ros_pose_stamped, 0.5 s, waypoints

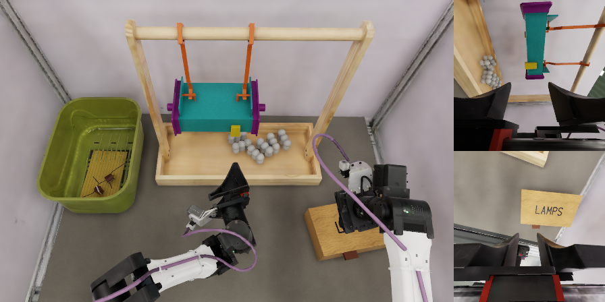R 271 -322 250, 40 11 -91, 27 -96 1, 43. L 385 -22 270, 94 33 3, -3 -1 100, 88. Camera 4 -2 1050, 50 0 -86, 1 -100 1
right_pose: {position: {x: 0.2709, y: -0.3218, z: 0.2505}, orientation: {x: -0.968, y: -0.133, z: -0.212, w: 0.026}}
right_gripper: {position: 0.0433}
left_pose: {position: {x: 0.3849, y: -0.0223, z: 0.2697}, orientation: {x: 0.403, y: 0.569, z: 0.585, w: 0.415}}
left_gripper: {position: 0.0878}

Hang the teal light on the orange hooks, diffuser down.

right_pose: {position: {x: 0.2710, y: -0.3220, z: 0.2505}, orientation: {x: -0.968, y: -0.133, z: -0.213, w: 0.025}}
right_gripper: {position: 0.0443}
left_pose: {position: {x: 0.3855, y: -0.0231, z: 0.2665}, orientation: {x: 0.405, y: 0.568, z: 0.586, w: 0.413}}
left_gripper: {position: 0.0874}
